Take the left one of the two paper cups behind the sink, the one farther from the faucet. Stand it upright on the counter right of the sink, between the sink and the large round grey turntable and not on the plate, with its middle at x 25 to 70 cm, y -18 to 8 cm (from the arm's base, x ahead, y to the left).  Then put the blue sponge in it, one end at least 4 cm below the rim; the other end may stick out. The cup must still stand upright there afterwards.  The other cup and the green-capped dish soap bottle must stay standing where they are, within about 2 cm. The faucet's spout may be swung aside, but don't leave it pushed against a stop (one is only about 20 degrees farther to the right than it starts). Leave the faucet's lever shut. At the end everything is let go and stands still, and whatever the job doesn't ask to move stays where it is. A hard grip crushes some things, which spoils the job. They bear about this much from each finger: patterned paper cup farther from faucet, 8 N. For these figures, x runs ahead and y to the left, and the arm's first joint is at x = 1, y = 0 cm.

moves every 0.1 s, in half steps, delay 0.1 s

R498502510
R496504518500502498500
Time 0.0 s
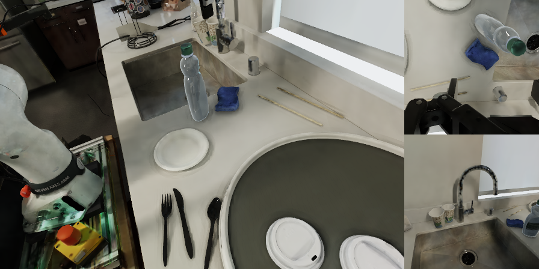C544 R488535368502597524451480585088e370469322

R487510546498502494500
R480516571496506492500
R467526609496508488500
R454534633494510484500
R446540653494512482500
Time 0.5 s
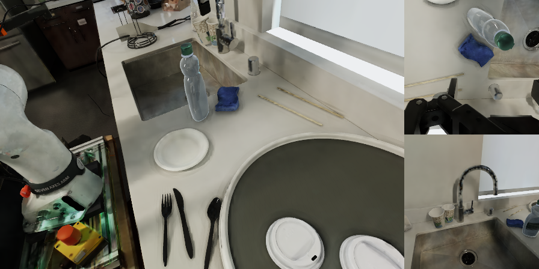C544 R486537383507597522452484586088e370469324

R440542662493512478500
R440544662493512478500
R444546661491514478500
R454550659491514478500
R462554663491514478500
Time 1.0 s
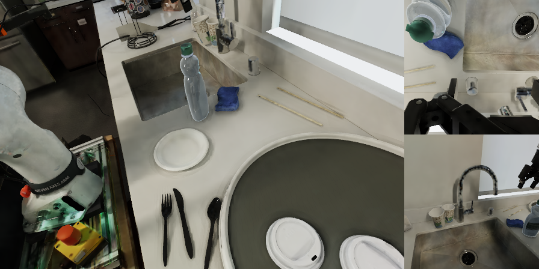C544 R474544416520597517456494590088e370469330

R469558667497514476500
R475558673501514472500
R481558676507514468500
R485558678511514466500
R487560680513514464500
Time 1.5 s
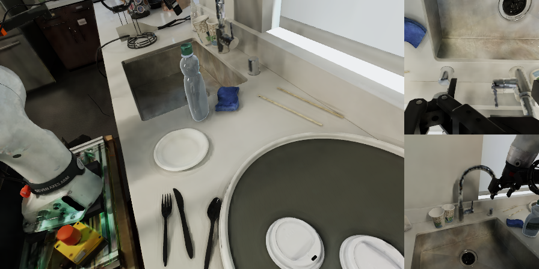C544 R466555448540591514462503593088e379469342

R489560684515514466500
R491562690517514468500
R493562694517514470500
R495566692515516472500
R493568696515518470500
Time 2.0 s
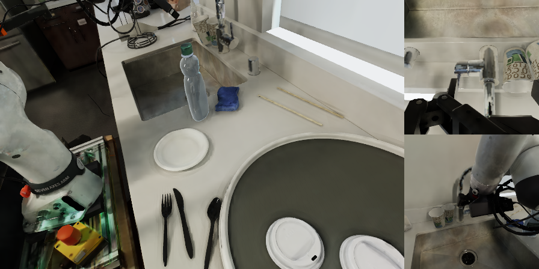C544 R461565480562577518469503595088e398475360

R493568690513518470500
R493568682513518470500
R500558656509516474500
R504550632509514476500
R509532596504510482500
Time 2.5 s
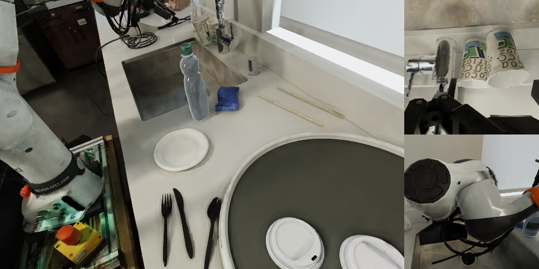C544 R456576510575564518476500597088e410492384

R514520566504508486500
R515506538502506490500
R515498518500506492500
R514494504500506494500
R510494498498504494500
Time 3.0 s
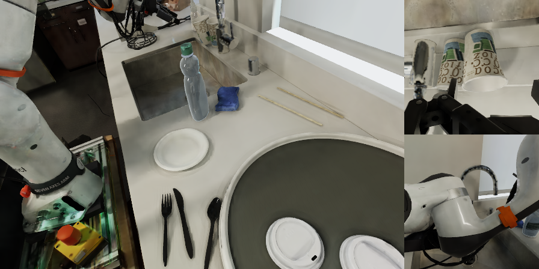C544 R457579519577561518479499598088e410502393

R508496496498502494500
R506500494496502494500
R506500494496502494500
R504500496
hold
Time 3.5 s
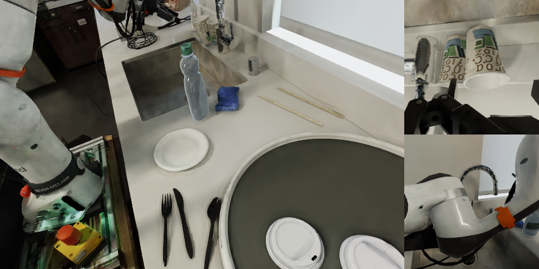C544 R458579519579559516480500598088e409503394

hold
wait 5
R504508502
R508516502500500496500
R520538507498498490500
R530556509498500484500
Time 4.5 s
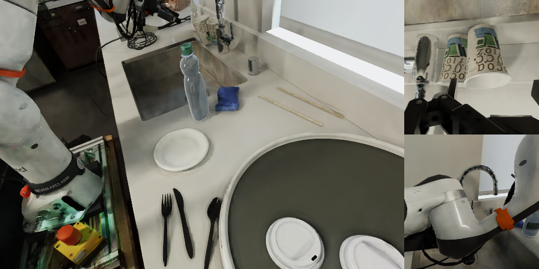C544 R459580519581557516480502598088e409505395

R540578513497500480500
R546592517497500476500
R549580519497500478500
R547562519498500482500
R547536519500502490500
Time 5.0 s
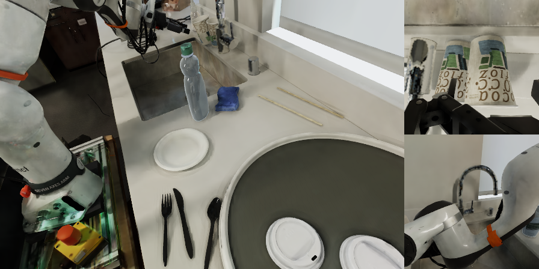C544 R468595520588546515479508597088e409513401

R548516517
R548504515
R548500515
R546502515
R548506517
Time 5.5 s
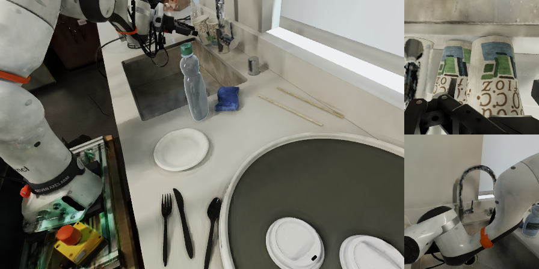C544 R477596521590542512483508598088e411520403

R542510517500494504500
R538512517500494504500
R524512515500494504500
R514512514500494504500
R504512512500494504500
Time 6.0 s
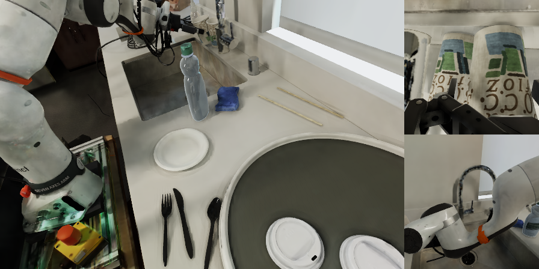C544 R483596522590542512483508598088e412523404

R500510512500492506500
R500510510498492506500
R500508510498494504500
R502506504500496504500
R502506502
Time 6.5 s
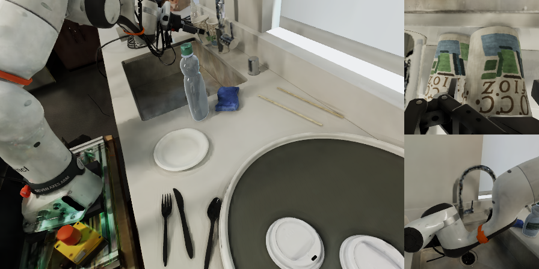C544 R483596524589543514481508598088e412523404

R502506500
hold
hold
hold
R496500498
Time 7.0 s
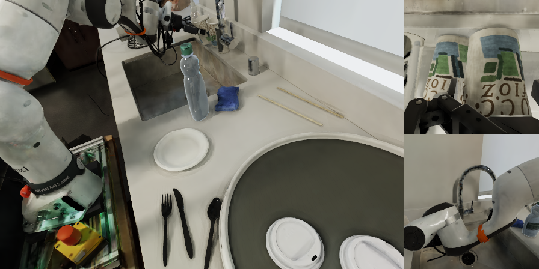C544 R483597524589544515480508598088e413524404

R496500498
R496500498
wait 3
R496500498500500500492
R498498498498500500492
R498498498498500500493
hold
R498490498
R498484498
R496468498
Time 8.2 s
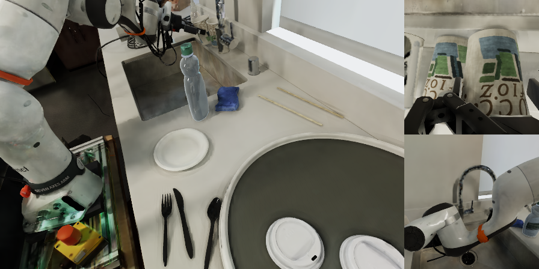C544 R483597524589544515479508598080e413523404

R494450498
R490438498
R486434496
R468436487504506500500
R451442479506510502500
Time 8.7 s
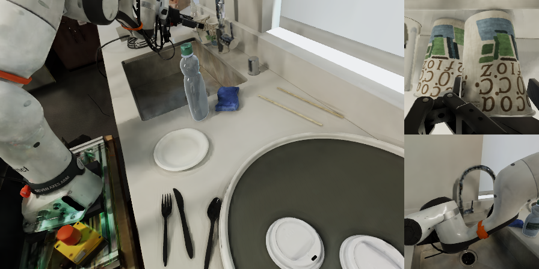C544 R481588526588544517478506597080e411520403

R439448470508512502500
R433452466510514500500
R447460467510512500500
R463470469508512498500
R483480472506510498500
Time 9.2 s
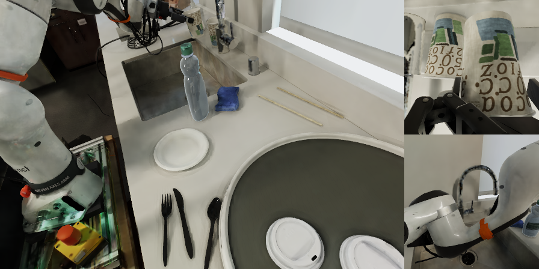C544 R470581525588545516482502598080e408514401

R495486474504508498500
R501492478504506500500
R503492480502506500500
R505490480502506500500
R504490482502506500500
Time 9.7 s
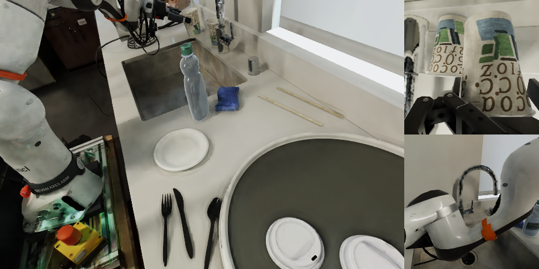C544 R469581523588544515483501598080e407512401

R504490484502506500500
R502492490
R500496494
hold
hold
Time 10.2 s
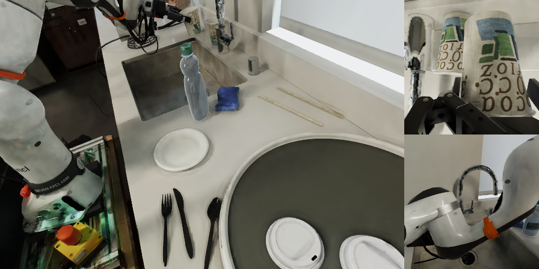C544 R470579521589544513485500599080e407510400

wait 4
R500500494
R496500484500504500500
R491500458500508500500
R486498434500514498500
R479496395500520498500
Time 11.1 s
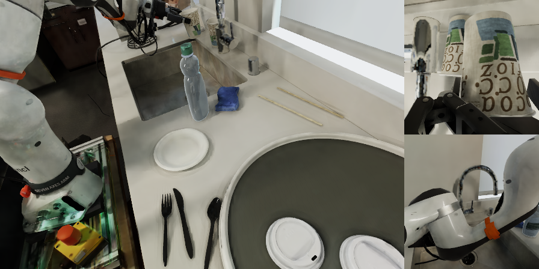C544 R469581517589544509489500599080e407507398

R474492367500524498500
R466490339500528498500
R463488319500530498500
R461488309500532498500
R461486305502532498500
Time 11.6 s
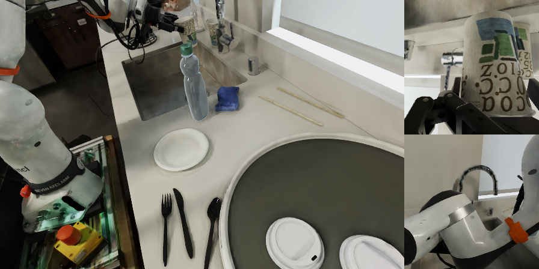C544 R464582490589544490510501599080e404496390

R461486307502532500500
R461486309502530500500
R459484313502530500500
R459484317502530498500
R459486319502530498500
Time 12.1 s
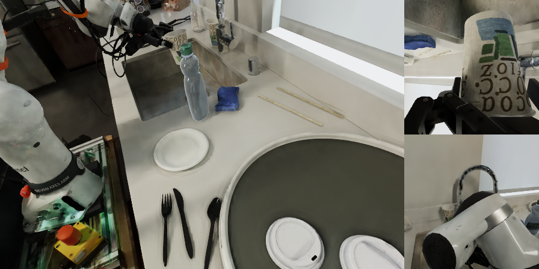C544 R459582457585544470532502595080e399484379

R461488323504530498500
R467490327504528500500
R471490329504524500500
R477490331504520500500
R481492333506514500500
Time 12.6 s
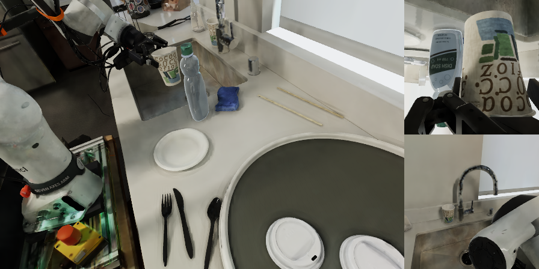C544 R452582417575542449555503583080e392474363

R484498338508510500500
R488502342510508502500
R492504358510506502500
R495504376510506502500
R496514414512502504500
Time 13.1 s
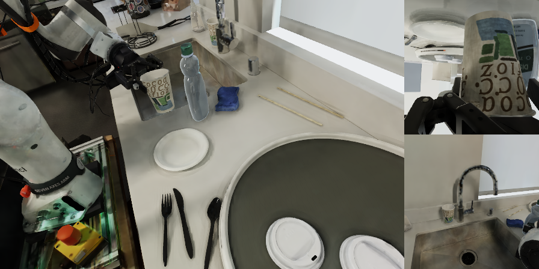C544 R450584382569540439565503576080e384469347

R499528448512498504500
R500536488510494504500
R504542516510492502500
R507544536508490502500
R513546546508490502500
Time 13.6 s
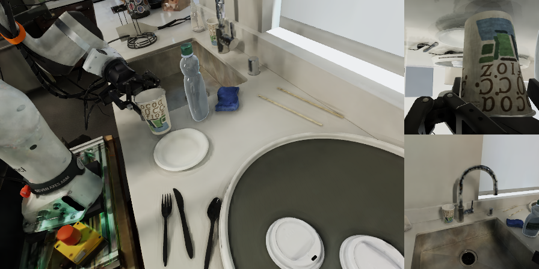C544 R448590369566541437568501573080e381468341

R517544550506488502500
R519542551504488502500
R519532553504488504500
R519522555506488504500
R518512557506488502500
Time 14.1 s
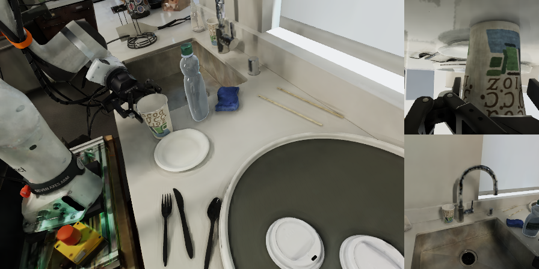C544 R447596368566541437568502573080e384468346

R518506559506488502500
R518506559506488502500
R518504559506488502500
R515504548504492502500
R509504532502494502500
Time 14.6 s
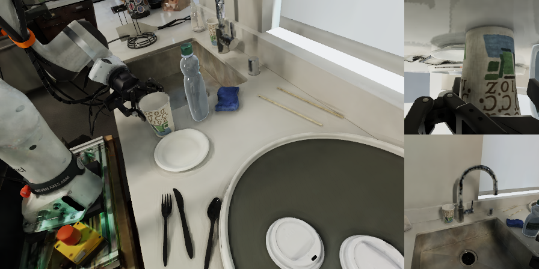C544 R449596373568543441566499575080e385469347

R504504516
R500504506
hold
hold
R500496496
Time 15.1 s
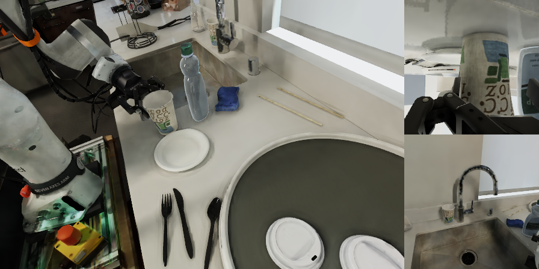C544 R450597376569544442565500576080e386469349

R500496496
R500496496
R500496496
R500496498
R500496498
R500496498
R500496498500500500508
R500496498500500500508
R492494502500500500507
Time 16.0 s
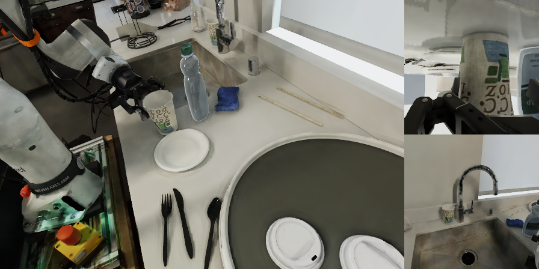C544 R450597376569544442565500576088e386469349

R486494506
R465488521
R445484533
R445450541496490512500
R455414543491478522500
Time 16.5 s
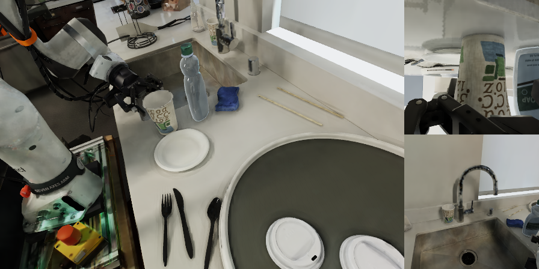C544 R446596380569545444562501578088e382469344

R483368536489462536500
R503334526489452546500
R520322517488442556500
R530324511490434564500e411556253
R550344509486426570500e448560296
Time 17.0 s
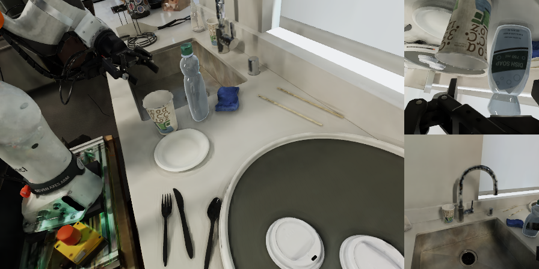C544 R449570387570557458539519590088e370470321

R566366512482420574500e486550352
R596396517478416575500
R621418525474414577500
R641450532472414575500
R653474538470416573500
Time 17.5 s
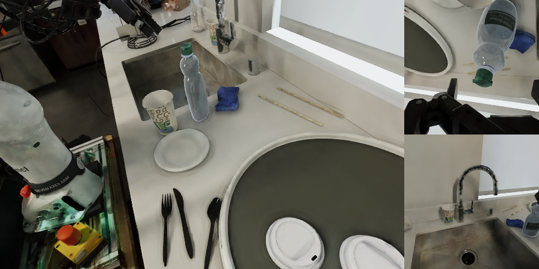C544 R467546388556581483487529595088e369476300

R651514548470418571500
R647544556470422569500
R632586562470428567500
R620616563472434563500
R604646563472438559500
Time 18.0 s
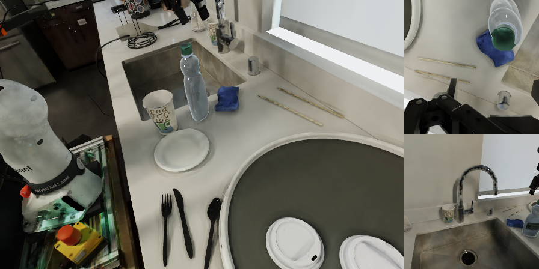C544 R489552392523597494429521568088e387471315

R592664561472440555500
R583666554473446549500
R579660550473450543500
R569638544475458535500
R555620536475464531500
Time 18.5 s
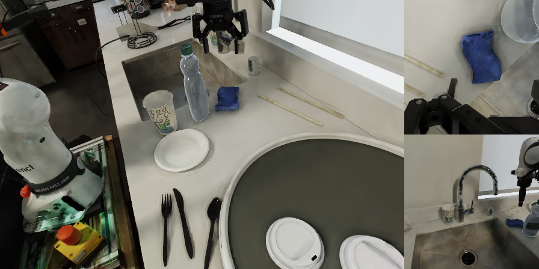C544 R501579399496599488406500534088e403473349

R539588527481476525500
R523562525485484522500
R511536520490494516500
R502520516492500510500
R496512516494504508500
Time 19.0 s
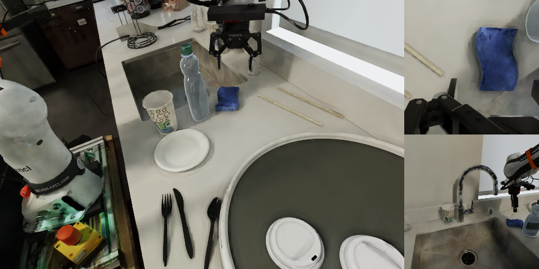C544 R508589401489598480402494521088e412481367

R490512514496504508500
R488514514496506508500
R486516512494506508500
R492516510494506506500
R498514508496504502500
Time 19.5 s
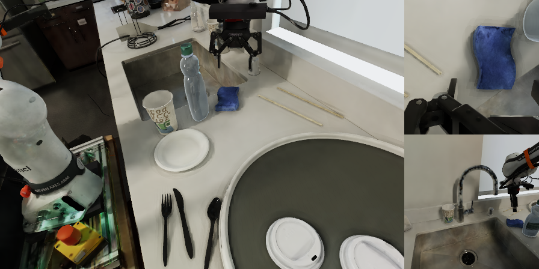C544 R506590402486597480403491521088e413482368

R500510504
hold
hold
R500494500
R498494500
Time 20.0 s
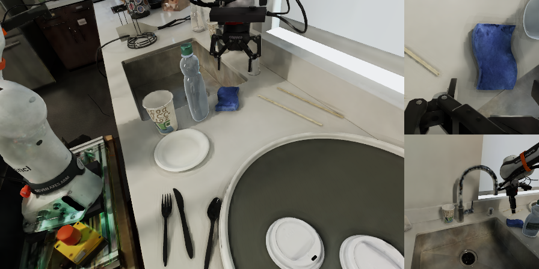C544 R507591403486597478403491523088e413484370

R496496500
R496496500
R494496500
R496496500
R494496500
R494498498
R494500498
R494502498
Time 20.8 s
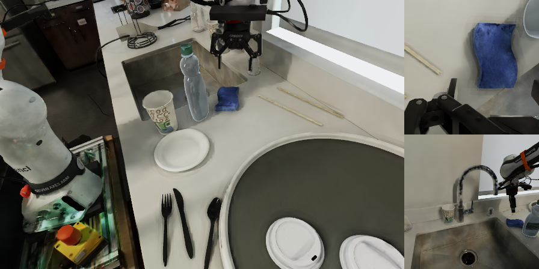C544 R507591403486597479403491523088e413484370

R496502498
R498502498
hold
hold
hold
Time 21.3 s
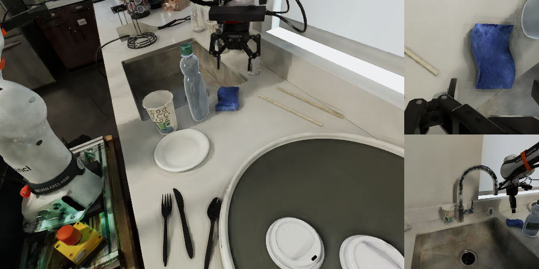C544 R506591403486597479403491523088e413483370

hold
R498510502
R496518502
R486544508498500498500
R480566511
R480578513498502494500
R484584512496502494500
R492578506496502494500
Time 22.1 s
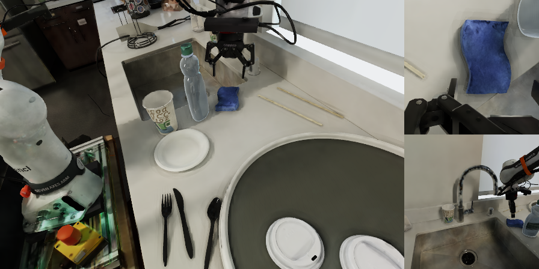C544 R500600404485596478403490524088e413484371

R500574500498500494500
R506562498
R510554498
R512538500
R516526502
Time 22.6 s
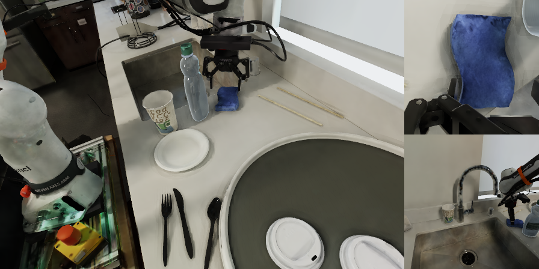C544 R498609403486596477403491523088e413485373

R518518504
R518514504
R518514504
R518514504
R516514502
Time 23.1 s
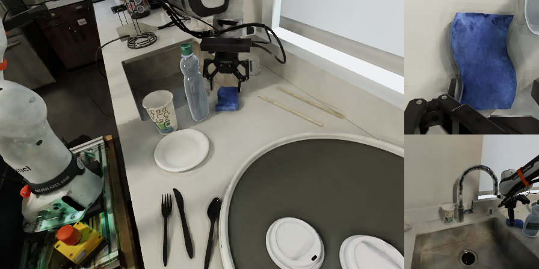C544 R498610404487597478403492524088e414486373

R512512500
R510506500
R506500502
R506496502
R504496502
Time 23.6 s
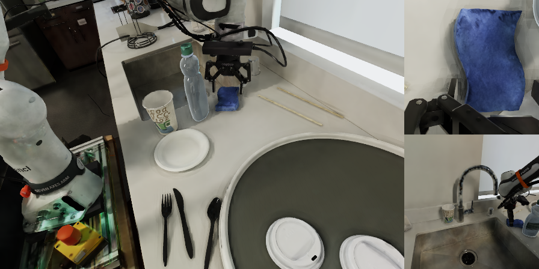C544 R500612404487597478403493524088e414487374

hold
hold
R498500498
R496500498
R496500498
R498498498
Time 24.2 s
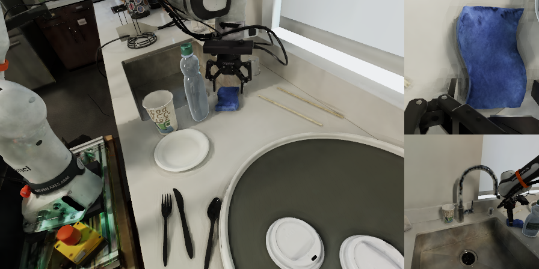C544 R500611404488597478403493524088e414487375

R498498498
R498498498
R496498498
R496498498
R496498498498500502462
R498498498500500502462
R498498500500500500464
R500498500500500500475
R500498500500500500485
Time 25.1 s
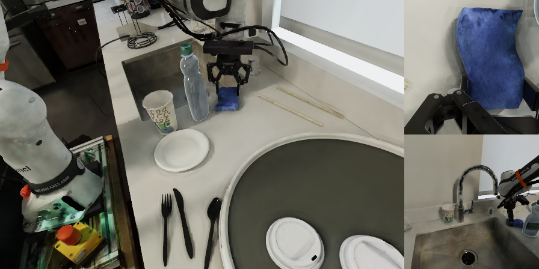C544 R500611404487597478403493524063e414487375

R500498500500500500491
R502490500500500500491
R506482500500500500491
R514460498
R522438497
R528410485504500498490
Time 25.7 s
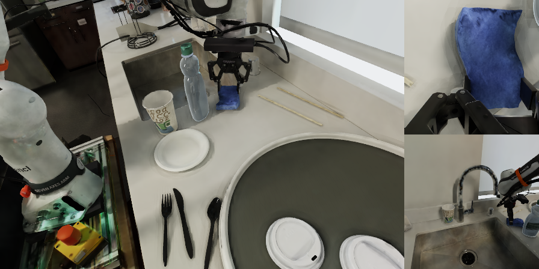C544 R502608404487597478403492524059e414486373

R533390473510498498490
R532374439528494497490
R528366411544490497490
R519362386558486496490
R507362378568486496490
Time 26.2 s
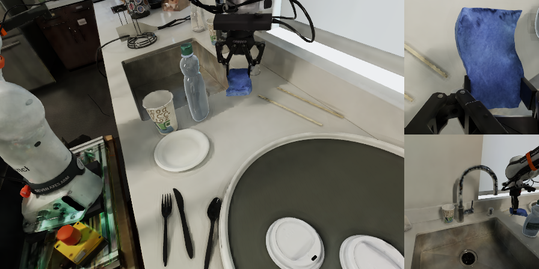C544 R510590397488599489403491520059e413481363

R489364382576486496490
R477368387580484494490
R435384398576484494490
R399400407572486494490
R356428428564486494490
